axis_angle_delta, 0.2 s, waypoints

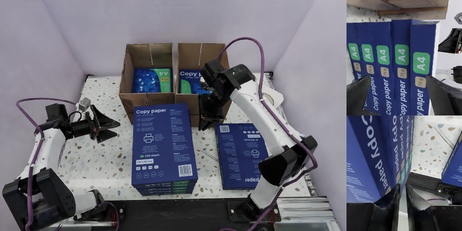R 259 -96 237, 5 30 -95, 5 -95 -30, 12. L 273 240 202, 48 -80 -35, 1 -39 92, 87. Camera -80 -1 851, 54 1 -84, 0 -100 -2

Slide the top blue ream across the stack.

right position: 0.1 1.1 -1.1; rotation: -0.05 0.96 -0.27 3.6; gripper: 1.2
left position: 0.0 -0.4 1.7; rotation: -0.94 0.19 -0.27 7.5
